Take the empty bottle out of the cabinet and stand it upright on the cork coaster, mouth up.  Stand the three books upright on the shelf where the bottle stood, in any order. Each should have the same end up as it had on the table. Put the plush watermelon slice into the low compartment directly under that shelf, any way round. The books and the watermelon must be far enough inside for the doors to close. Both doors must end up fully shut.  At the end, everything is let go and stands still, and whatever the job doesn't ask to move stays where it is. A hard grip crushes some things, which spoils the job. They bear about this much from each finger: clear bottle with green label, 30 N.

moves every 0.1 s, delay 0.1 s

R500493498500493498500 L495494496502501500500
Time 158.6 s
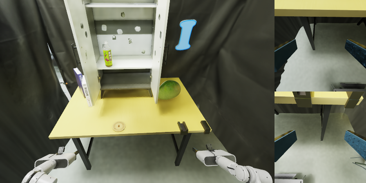C536 R602698365499569572600497505094e611642238 L393699359497569572600498506094e391643231 E500536

R499488494500486497500 L485489491505502501500
R501479491501479495500 L478482485508503501500
R499473489502473493500 L473476482510504501500
R500471489502472493500 L469472479511504501500
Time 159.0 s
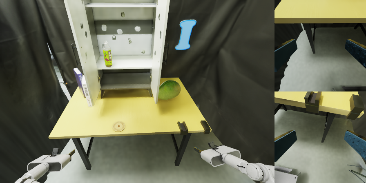C536 R602690364485567572596491528094e626638239 L387692356500561579600498502094e386642224 E500536

R501472489502473494500 L467469478512505500500
R502472489503473494500 L466468476513505500500
R501473489503474495500 L467468477513505500500
R501473489503476496500 L469469478512505500500
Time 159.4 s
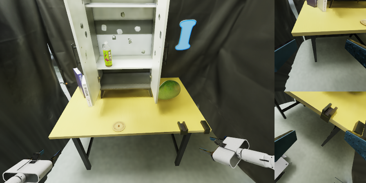C536 R601676360462566565575480563094e652623243 L375678347506545589600498495094e371634207 E500536

R501473489503476496500 L470470479512505500500
R500473488503475496500 L471472480511505500500
R501470488504474497500 L473471481511505499500
R501467488505472498500 L475474483510504499500
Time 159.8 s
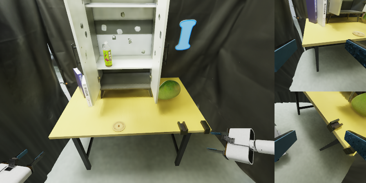C536 R602662355442565549539470587094e663611250 L362662338514525596599499486094e358622196 E500536

R501464487505470498500 L477477484509504499500
R500470490504477499500 L482482487507503500500
R500478492503483500500 L487487490505502500500e498495495
R500491495501491499500 L493494495e502500497
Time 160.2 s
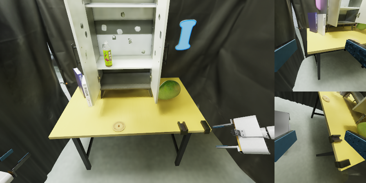C536 R603649353430563533509462592094e665606259 L355654333518514597598499482094e353616192 E500536

R500500497 L498499499
R500503497
R501503497
R501503497 L498500499
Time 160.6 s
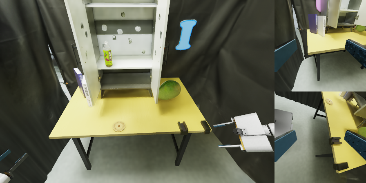C536 R603647352429564530505462592094e664604261 L354653332518513598598498482094e353616192 E500536

R500503497 L498500499
R500502498
R500502499
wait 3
B505500500
B510501500
B514501500
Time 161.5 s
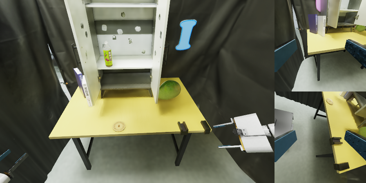C536 R603648352429564530505462592094e664605262 L354653333518513597598499482094e353616193 E500536

B518501500
B518501500
B519502500
B519502501
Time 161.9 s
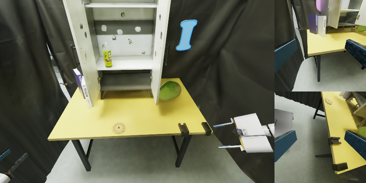C535 R602649354429564531506462592094e662606263 L352655339520513597598499480094e349617199 E500536

B519502501
B519502501
B519502501
B519502500
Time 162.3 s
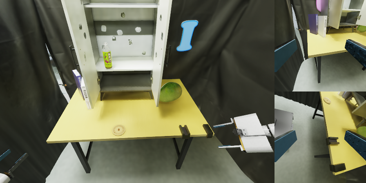C536 R602649357429564530506462592094e663605266 L353654339519513597598499481094e351617199 E500536

B519502500
B519502501
B519502501
B519502501
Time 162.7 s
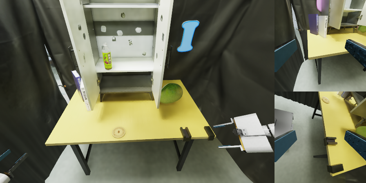C536 R604648357429564530505462592094e665605267 L355653338518513597598499482094e354616198 E500536

B519502501
B519501501
B519501501
B519501501
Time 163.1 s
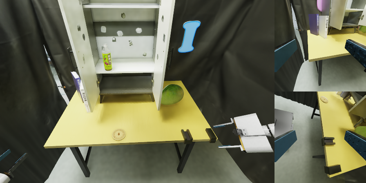C535 R605650356429564530505462592094e666606265 L355655338519513597598499481094e354617198 E500536

B519502501
B518502501
B518502501
B518502501
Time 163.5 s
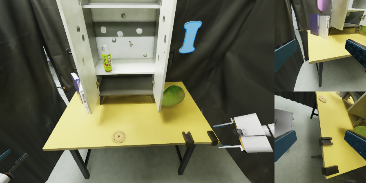C536 R603650356429564530505462592094e664607265 L354656338519513597598499481094e353618198 E500536

B519502501
B519502500
B519502500
B519502501
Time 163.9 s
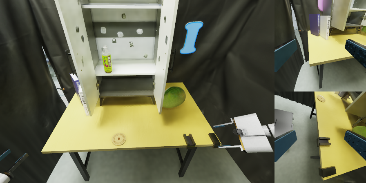C536 R603645354429564530506462592094e663602263 L353651336519513597598499481094e351613196 E500536

B519502501
B519502501
B519502501
B519501501
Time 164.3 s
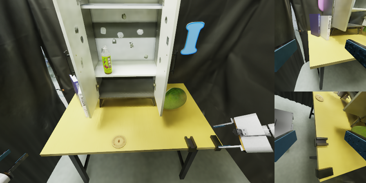C536 R604649354429564531506462592094e664606263 L354654339520513597598499480094e352617198 E500536

B519501501
B519501501
B519502501
B519502501
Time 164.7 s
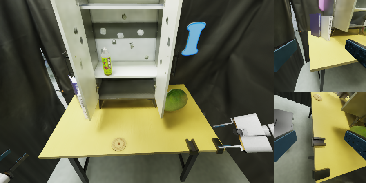C535 R604647356429564529505462593094e665604266 L354652336518513598598499482094e354615195 E500536

B519502501
B519502501
B519502501
B519502500
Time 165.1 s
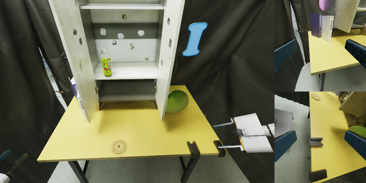C535 R602653356429564530506462592094e663610265 L353658340519513597598499481094e351621199 E500536

B519502501
B519502501
B518502501
B518502501
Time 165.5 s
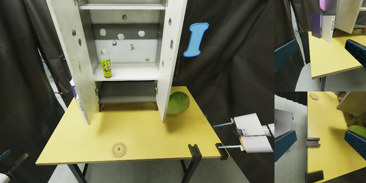C535 R603650353429564530505462592094e665607262 L354656334519513597598499481094e353618194 E500536

B518502501
B519501501
B519501501
B519501501
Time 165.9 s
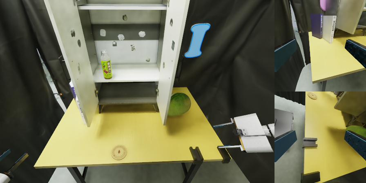C536 R604647354429564530505462592094e665604263 L355653337519513597598499481094e353615196 E500536

B519502501
B519502501
B519502501
B519502501
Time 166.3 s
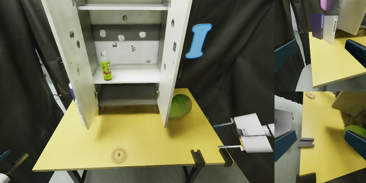C536 R606652359428564528502462593094e670609270 L357657332515513598599499485094e360620192 E500536

B519502501
B519502501
B519502501
B519502500
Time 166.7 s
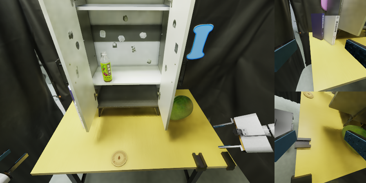C536 R604646358429564530505462593094e666603267 L355652338518513598598499482094e355614198 E500536

B519502500
B519502501
B519501501
B519501501
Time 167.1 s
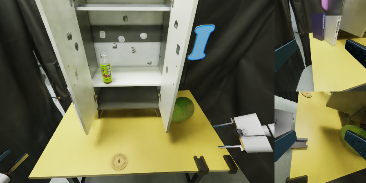C535 R604647356429564530505462592094e665604265 L354652338519513597598499481094e353615198 E500536

B519501501
B519502501
B519502501
B519502501
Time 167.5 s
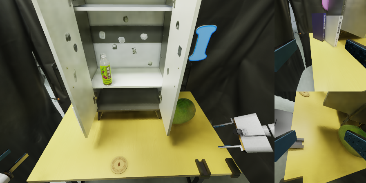C536 R604648355429564530505462592094e665605264 L355654336518513597598499482094e354616196 E500536

B518502501
B518502501
B518502501
B519502501
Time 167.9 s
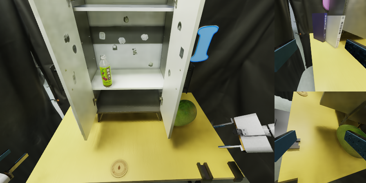C536 R603650354429564530505462592094e664607263 L354656336519513597598499481094e352618196 E500536

B519502501
B519502501
B519502501
B519502500
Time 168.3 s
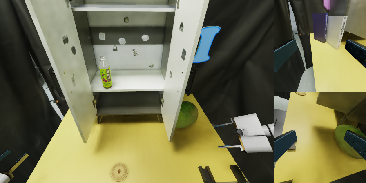C536 R604648352429564531506462592094e664605260 L355653336519513597598499481094e352616195 E500536

B519501500
B519501501
B519501501
B519502501
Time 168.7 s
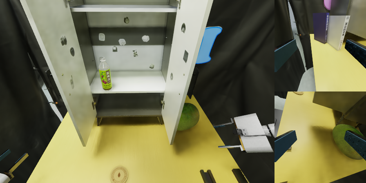C536 R602651356429564530505462593094e664608265 L353656336518513598598499482094e353619196 E500536

B519502501
B519502501
B519502501
B519502501
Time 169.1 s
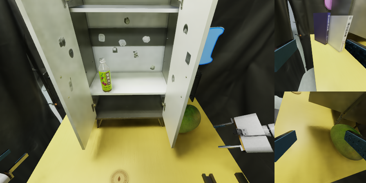C536 R606650355429564531506462592094e666607264 L356655338519513597598499481094e354618198 E500536

B519502501
B519502501
B519502501
B519502501
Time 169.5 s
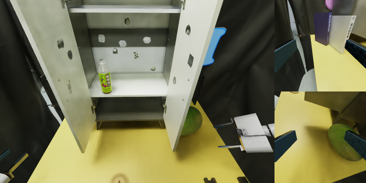C536 R602651357429564530505462592094e663608266 L353657339519513597598499481094e351619199 E500536

B518502500
B518501501
B518501501
B519501501
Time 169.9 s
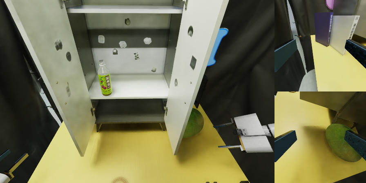C536 R607647354429564530505462592094e668603263 L358652336519513597598499481094e356615196 E500536

B519502501
B519502501
B519502501
B519502500
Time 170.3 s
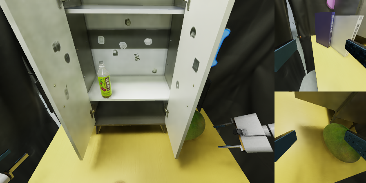C535 R601650355429564530505462592094e662607264 L352656337519513597598499481094e350618197 E500536

B519502500
B519502501
B519502501
B519502501
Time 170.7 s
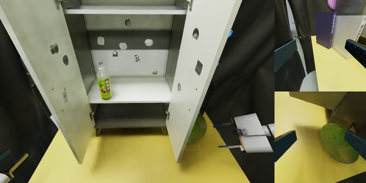C535 R602645358429564529504462593094e664602267 L353651337518513598598499482094e353613197 E500536

B519502501
B519502501
B519502501
B519501501
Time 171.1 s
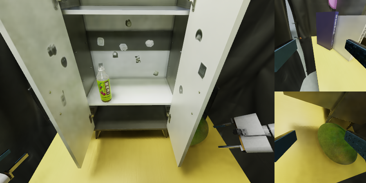C535 R602648359429564530505462593094e664605268 L353654339518513597598499482094e352616198 E500536

B514501500
B509501500
hold
hold
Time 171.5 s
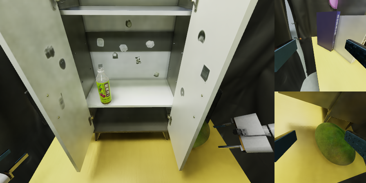C535 R604646354429564530506462592094e665603263 L355652337519513597598499481094e353614197 E500536

hold
hold
R491502510501501500460
R483504519501502500460
R471506533502503499460
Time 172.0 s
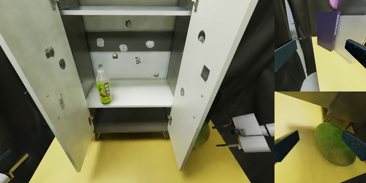C535 R601648357430564531506462592071e661606267 L355652337519513597598499481094e353614197 E500536

R462509543503505498460
R458511546503505498460
R456513547503505498464
R457515547502506497477
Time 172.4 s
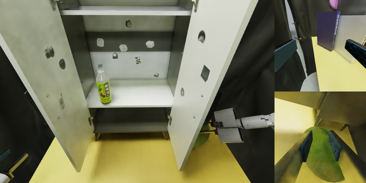C535 R584653376434565539512458590017e648612279 L355652337519513597598499481094e353614196 E500536

R456516546502506497490
R459521543502506497500
R463525538501506497500
R476527524499505497500
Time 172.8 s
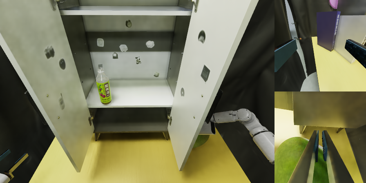C535 R567662395442567546519456588006e631615290 L355652337519513597598499481094e353614196 E500536

R488529511498505497500
R500532497497506496500
R507533487496506496500
R517522474496505497500
